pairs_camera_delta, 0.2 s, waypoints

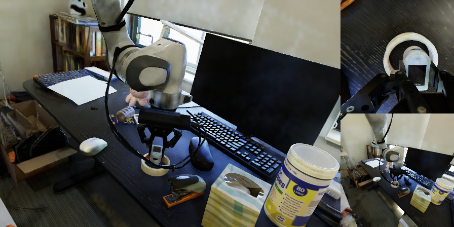R -43 123 712, -15 89 42, -99 -15 -3, 36. Camera 483, 15 -89 -43

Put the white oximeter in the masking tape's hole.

position x=+3 y=+0 z=+3 rotation rx=+0.2 ry=+0.0 rz=+0.1 grip=-35
